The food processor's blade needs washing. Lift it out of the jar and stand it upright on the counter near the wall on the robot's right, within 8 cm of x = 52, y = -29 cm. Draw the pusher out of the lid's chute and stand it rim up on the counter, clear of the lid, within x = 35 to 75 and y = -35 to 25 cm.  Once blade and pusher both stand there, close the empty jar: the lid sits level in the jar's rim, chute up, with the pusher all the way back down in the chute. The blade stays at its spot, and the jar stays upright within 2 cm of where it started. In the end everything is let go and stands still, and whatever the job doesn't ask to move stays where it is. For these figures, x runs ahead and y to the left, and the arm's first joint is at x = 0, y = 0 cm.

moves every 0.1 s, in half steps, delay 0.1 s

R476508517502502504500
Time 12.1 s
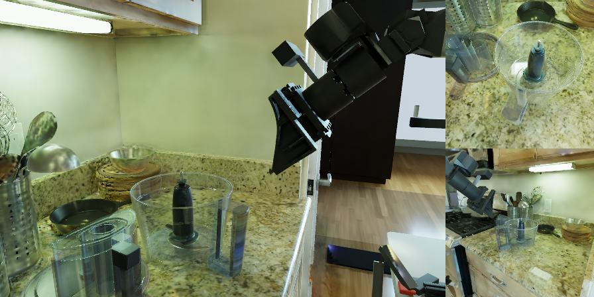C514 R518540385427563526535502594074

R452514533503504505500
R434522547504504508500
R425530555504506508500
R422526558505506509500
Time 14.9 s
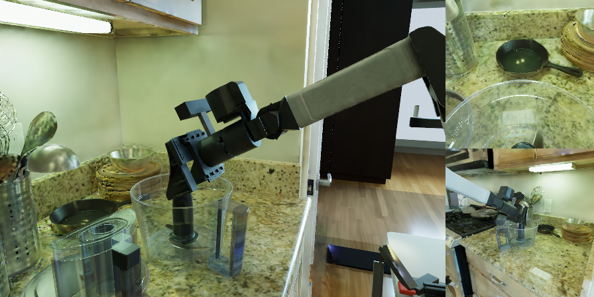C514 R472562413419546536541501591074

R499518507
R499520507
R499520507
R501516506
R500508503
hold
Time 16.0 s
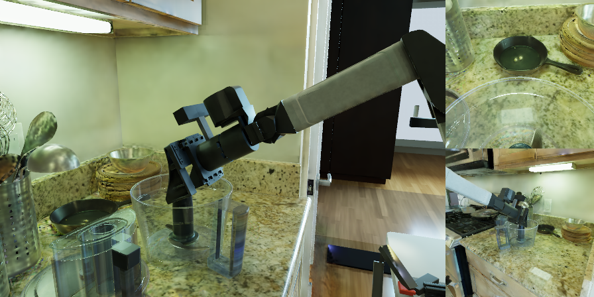C514 R472564414420547537542501591074

R501498498500500500460
R501498498500500500460
R501498498500500500463
R500498497500498500466
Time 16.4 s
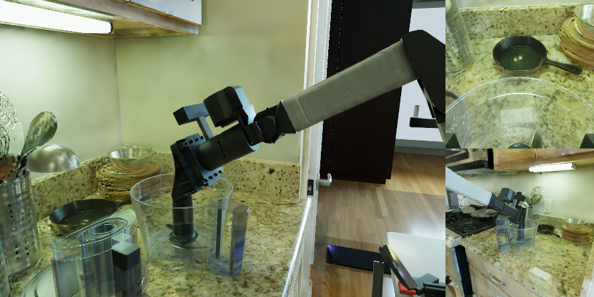C514 R472564415420547537543501590035

R501498498500498500466
R501500498500500500467
R501478498
R500458497
R501436498
R498416499
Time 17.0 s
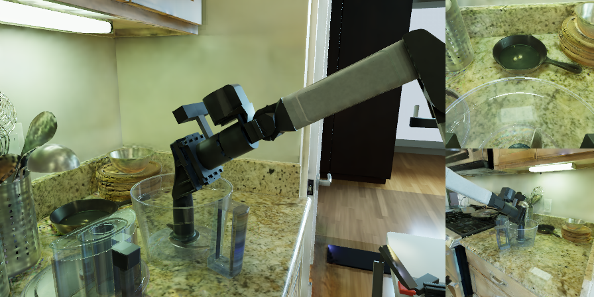C514 R472562414421549537543501590035

R503384497504500508490
R507354495506500512490
R513330493507500516490
R515356491507500516490
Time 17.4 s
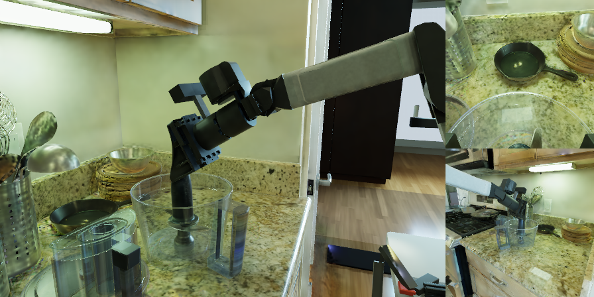C514 R471550415421550537543501590035

R518344491509500518490
R533360514507502516490
R545368539507504513490
R556402564507506511490
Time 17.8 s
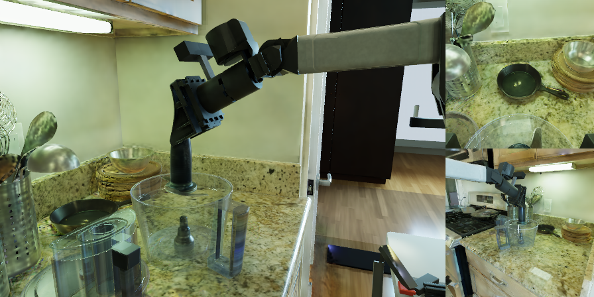C514 R473532417419543539543501590035

R563432575506506508490
R560456572505504507490
R537462537505498507490
R529460534506496508490
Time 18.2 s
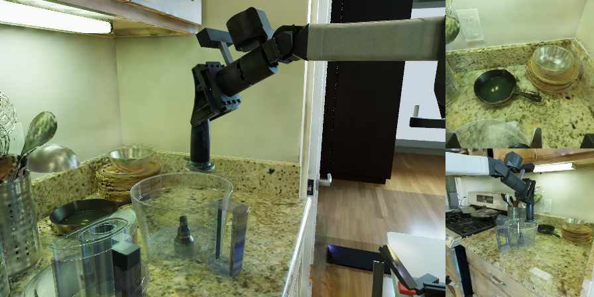C514 R484530432422544545551501586035

R527456540508496509490
R532456552507498511490
R526456544507498511490
R527462556508500509490
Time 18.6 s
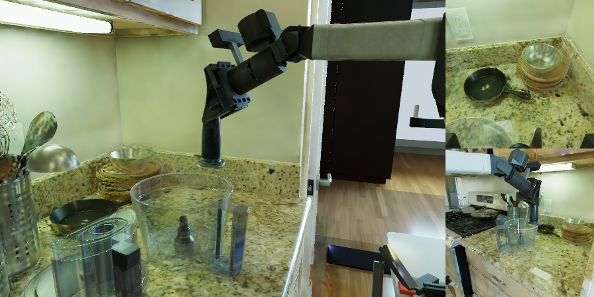C514 R489528440423543546552501585035

R526472557508498506490
R527478565506498505490
R515486545505496504490
R521490553505500504490
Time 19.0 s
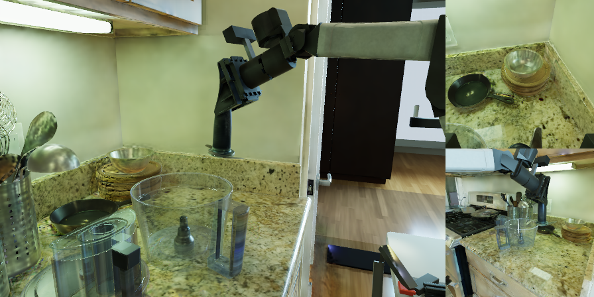C514 R495526450424541549555501584035

R524490556
R527486565503498505490
R516482549506498505490
R521494553505500504490
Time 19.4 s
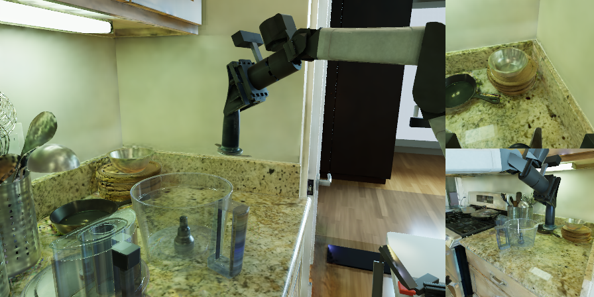C514 R501527460425542552557501582035

R520506552
R519512559503498503490
R509538549
R505556538503498500490
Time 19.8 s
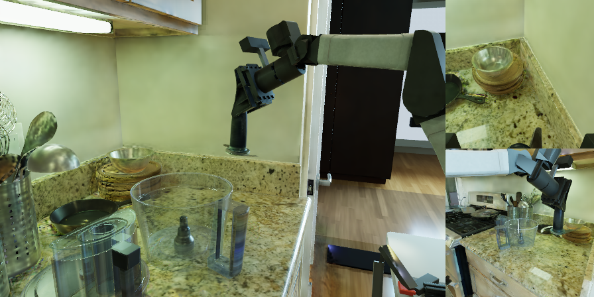C514 R506532469427544553559502581035

R493568525503496500490
R485546516506494502490
R479548514507494503490
R476552514509494505490
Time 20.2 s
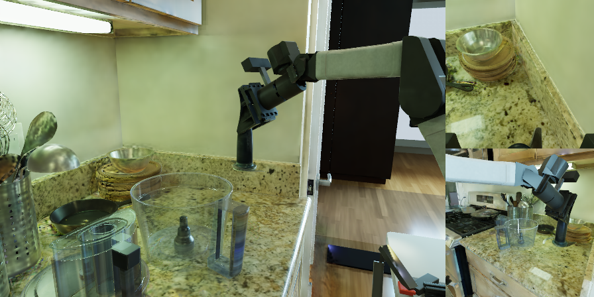C514 R508544471429549552560502580035

R476564514507494503490
R477544512507494503490
R476548511509494505490
R476546511511494506490
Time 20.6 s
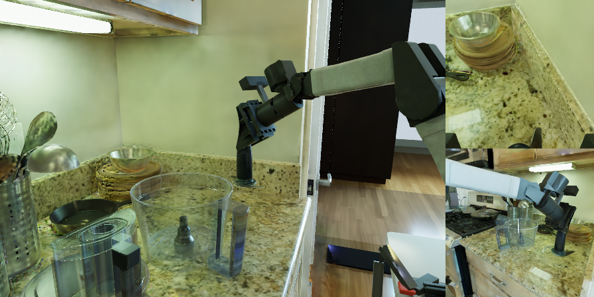C514 R508555471430551551560503580035

R477548509511496506490
R477538509509496505490
R477530509511496506490
R478522511511496506490
